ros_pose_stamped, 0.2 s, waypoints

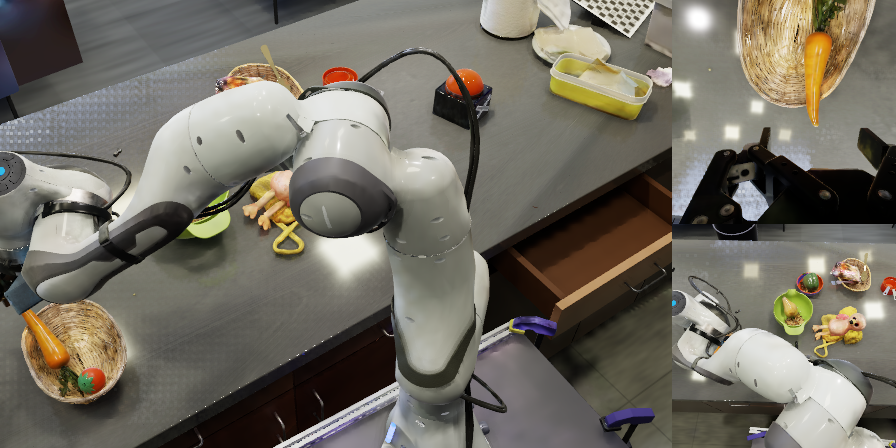R 454 501 171, 30 8 -95, -23 97 1, 88. Camera -443 454 1118, 58 -35 -73, -52 -85 0
pose: {position: {x: 0.4539, y: 0.5008, z: 0.1709}, orientation: {x: -0.113, y: 0.981, z: 0.024, w: 0.157}}
gripper: {position: 0.0876}

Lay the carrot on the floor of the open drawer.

pose: {position: {x: 0.4524, y: 0.5131, z: 0.1720}, orientation: {x: -0.105, y: 0.982, z: 0.017, w: 0.155}}
